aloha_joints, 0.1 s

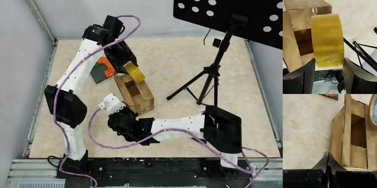R joints 77 108 70 4 50 2, 229 122 134, 85 36 -38, 50 -78 37, 0. L joints -23 112 119 -74 11 -54, 376 87 223, 27 -32 -91, 44 -80 42, 46. Camera -158 16 950, 48 3 -87, 0 -100 -3
[-0.396, 1.957, 2.085, -1.284, 0.195, -0.951, 0.52, 1.350, 1.877, 1.225, 0.066, 0.871, 0.036, 0.00]

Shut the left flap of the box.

[-0.395, 1.986, 2.088, -1.283, 0.190, -0.968, 0.00, 1.305, 1.855, 1.254, 0.015, 0.868, 0.135, 0.00]
